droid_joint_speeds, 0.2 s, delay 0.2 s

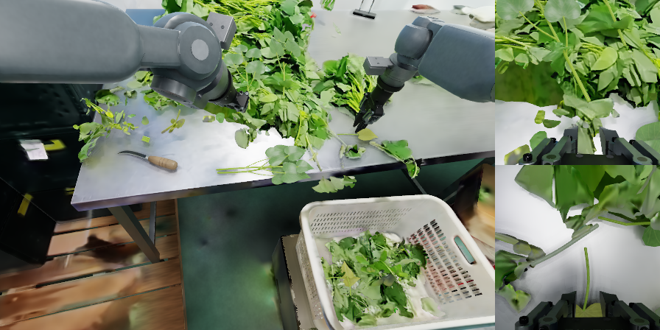R joints -141 -57 88 36 31 -2 -74, 668 -394 39, 10 4 -99, 99 -9 10, 26. L joints 121 57 -92 -104 -140 23 -38, 589 3 174, 58 -31 -76, -45 -89 3, 24. Camera 105 41 556, 62 -10 -78, -7 -100 7

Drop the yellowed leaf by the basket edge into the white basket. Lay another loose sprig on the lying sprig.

[0.01, 0.00, -0.02, 0.00, 0.02, 0.00, 0.00, 0.75, 0.07, 0.22, -0.03, 0.23, -0.20, -0.15, -0.23, 0.75]
